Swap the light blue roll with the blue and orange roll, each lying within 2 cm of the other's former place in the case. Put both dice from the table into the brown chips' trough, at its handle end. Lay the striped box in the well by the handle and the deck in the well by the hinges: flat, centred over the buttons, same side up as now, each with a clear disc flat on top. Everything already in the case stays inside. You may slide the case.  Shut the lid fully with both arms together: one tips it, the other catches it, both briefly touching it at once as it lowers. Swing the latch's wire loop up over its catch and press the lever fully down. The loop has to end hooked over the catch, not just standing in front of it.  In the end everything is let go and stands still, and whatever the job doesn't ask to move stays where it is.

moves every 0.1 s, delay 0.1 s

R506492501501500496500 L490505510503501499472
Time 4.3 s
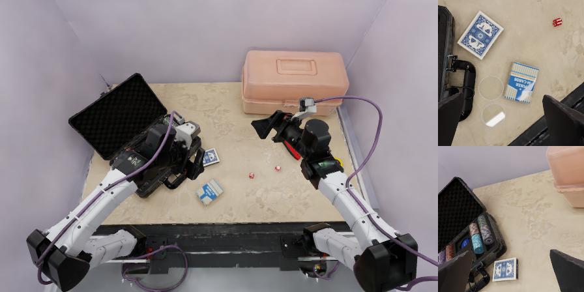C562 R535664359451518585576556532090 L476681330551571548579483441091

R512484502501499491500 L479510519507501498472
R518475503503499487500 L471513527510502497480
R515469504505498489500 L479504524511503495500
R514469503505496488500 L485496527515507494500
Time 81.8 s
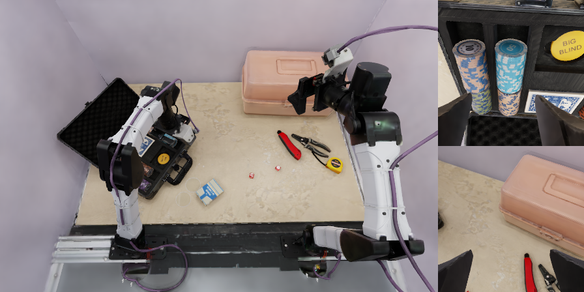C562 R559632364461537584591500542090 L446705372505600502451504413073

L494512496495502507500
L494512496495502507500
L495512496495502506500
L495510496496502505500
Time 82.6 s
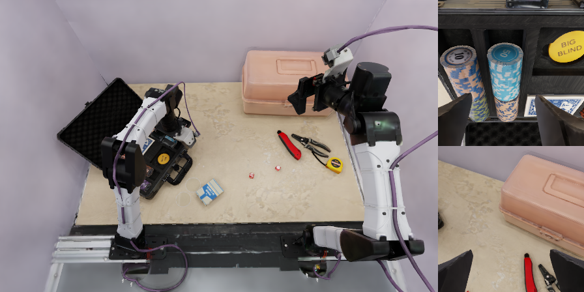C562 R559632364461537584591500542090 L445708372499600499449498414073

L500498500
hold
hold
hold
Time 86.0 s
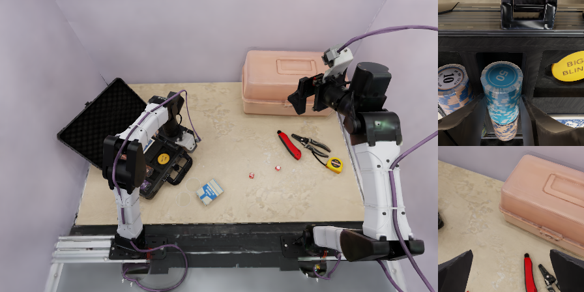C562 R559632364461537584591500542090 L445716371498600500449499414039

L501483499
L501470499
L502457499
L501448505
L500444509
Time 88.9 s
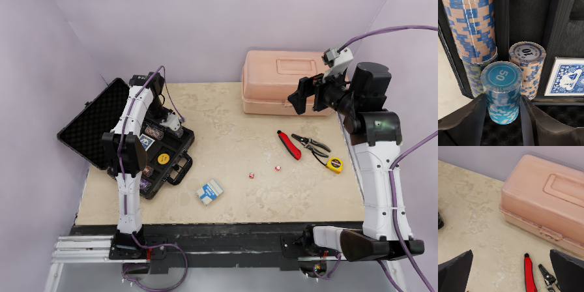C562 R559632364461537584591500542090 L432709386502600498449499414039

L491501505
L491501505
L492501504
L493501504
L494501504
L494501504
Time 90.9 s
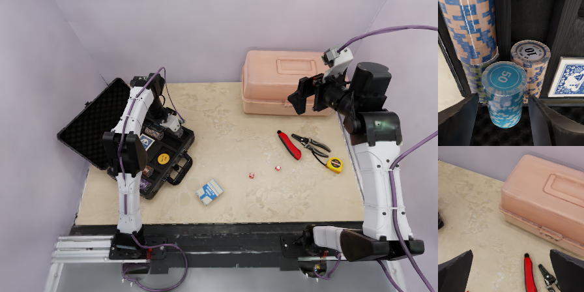C562 R559632364461537584591500542090 L430710388500600499449499414058

L514464492506500497500
L526461485505500497500
L537458477504500498500
L537465476
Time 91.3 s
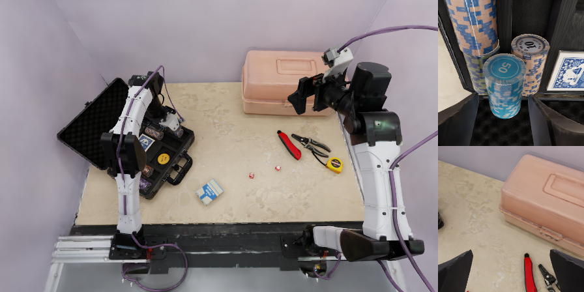C562 R559632364461537584591500542090 L432705387500600503449503414058

L542479472499500499500
L540491472497498499500
L534495474497497500500
L529496488500497499500
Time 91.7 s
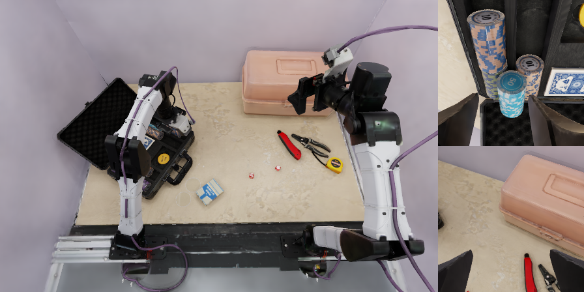C562 R559632364461537584591500542090 L444703381500600501447501415058

L522494501502497498500
L516495509503497498500
L513496510503498498500
L509507502499498500500
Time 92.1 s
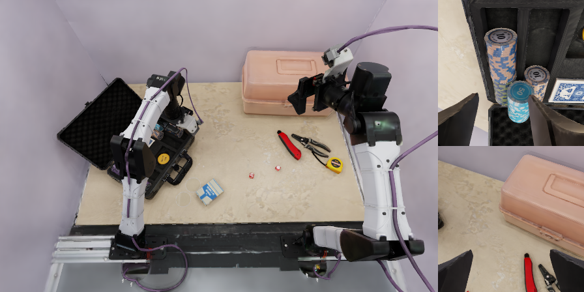C562 R559632364461537584591500542090 L449701384502600506448505415058

L506512495496498501500
L506512495496499501500
L506512495497499501500
L506512495497499501500
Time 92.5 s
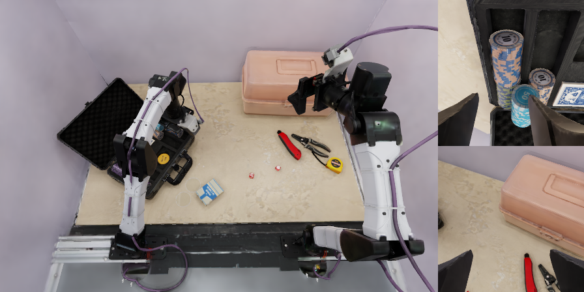C562 R559632364461537584591500542090 L449704384501600503448503414058

L505512495497499501500
L506512496
L506512496
L506510496
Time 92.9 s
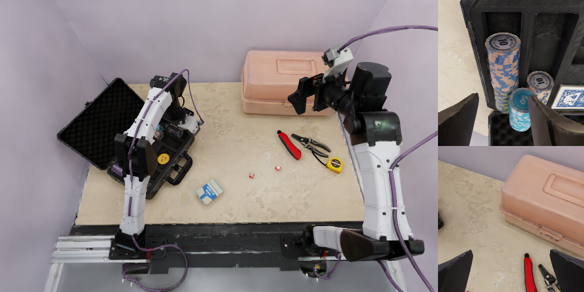C562 R559632364461537584591500542090 L449706384500600501448501414058

L506508497
L506506497
L507506497
L506506497
L506506497
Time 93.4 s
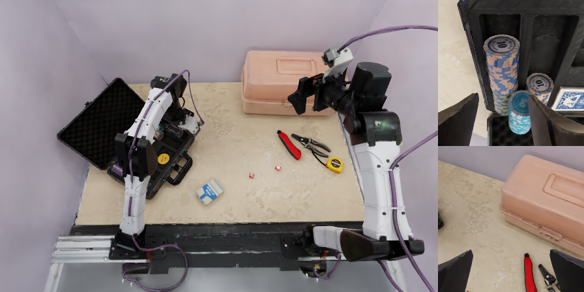C562 R559632364461537584591500542090 L449707384499600501449500414058

L506504497
L504502498
hold
hold
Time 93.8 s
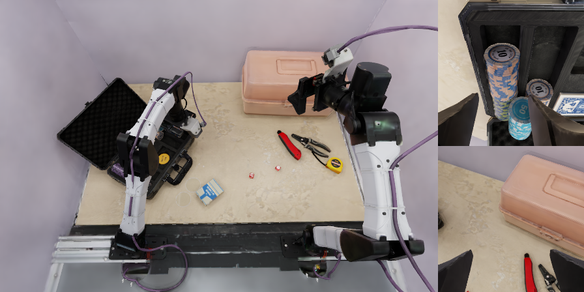C562 R559632364461537584591500542090 L450708383499600500449499414058

hold
hold
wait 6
L500505500500500500490
L501511500499500500490
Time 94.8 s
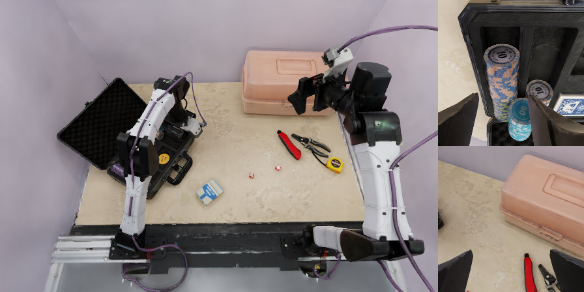C562 R559632364461537584591500542090 L450709383499600499449499414056

L502514501499500500493
L502511503
L503510503
L502511502
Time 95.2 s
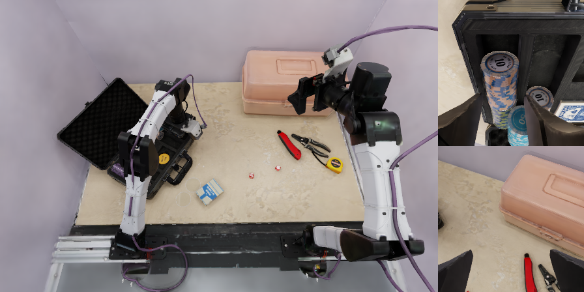C562 R559632364461537584591500542090 L450713382499600498449498414048

L502510502
L502510502
L502510502
L502505503
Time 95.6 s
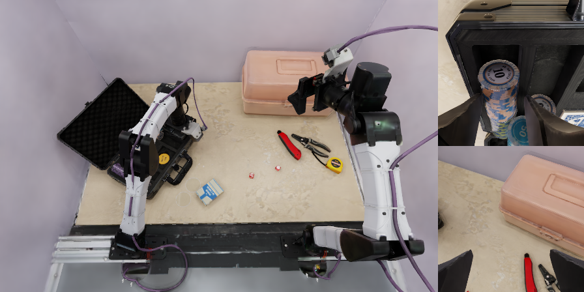C562 R559632364461537584591500542090 L450716382498600497449497414048

L502503502
L502503502
L502503502
L502503502
L502503502
L502503502
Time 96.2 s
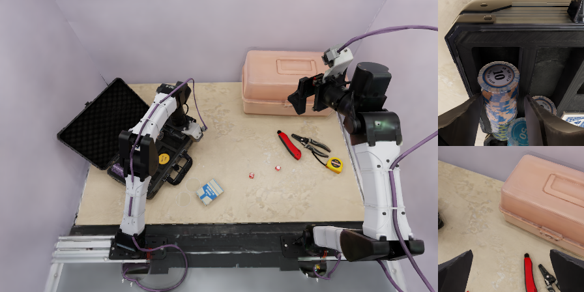C562 R559632364461537584591500542090 L450716382499600498449498414048

L502503502
L502502501
L501502500
L501502500
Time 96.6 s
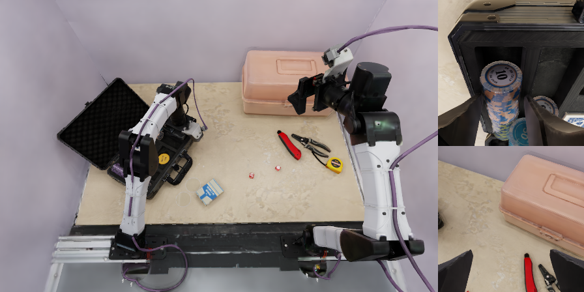C562 R559632364461537584591500542090 L450716383499600499449499414048

L501502499
L501502499
L501502499
L501502499
L501502499
L501502499
L501502499
L501502499499501500460
L501502499499501500460
L501502499499501500462
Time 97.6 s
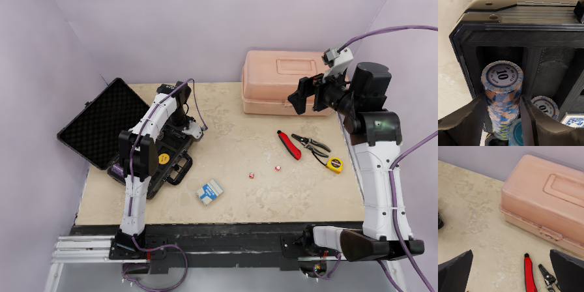C562 R559632364461537584591500542090 L450716383499600499450499413039

L501502499499501500462
L501502499499501500462
L502495498
L504489497
L507481495
L511473495
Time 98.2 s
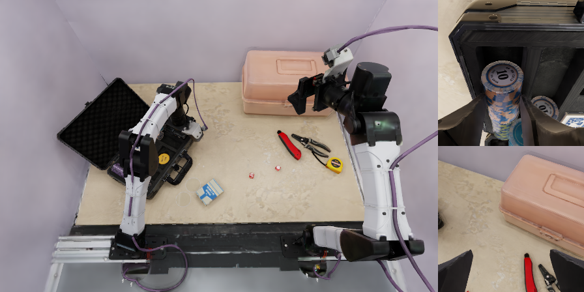C562 R559632364461537584591500542090 L451716383499600499450498414039

L511464494502501499490
L510455495505500498490
L505452497507500497490
L500451499508499497490
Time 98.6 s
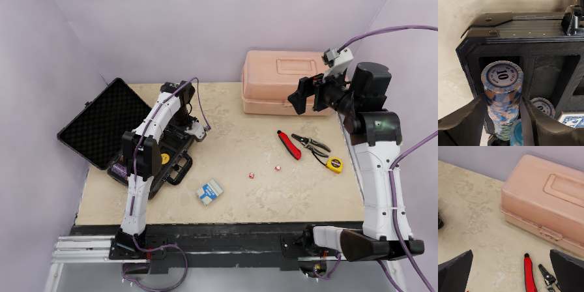C562 R559632364461537584591500542090 L454714381499600496448496415039

L494454494507499498490
L489455489505498500490
L485458483505499501490
L482461480505499501490
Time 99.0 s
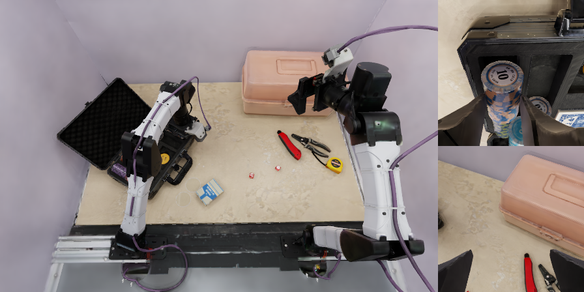C562 R559632364461537584591500542090 L454712379500600495448495415039

L482465481505499501490
L482468482504497501490
L485472489504497501490
L487473495506497501490
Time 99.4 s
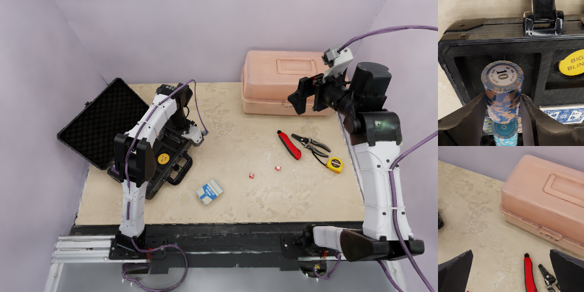C562 R559632364461537584591500542090 L452710372499600493446493416039

L487475497507497500490
L486476496507497500490
L486478496507497500490
L486478498507497500490
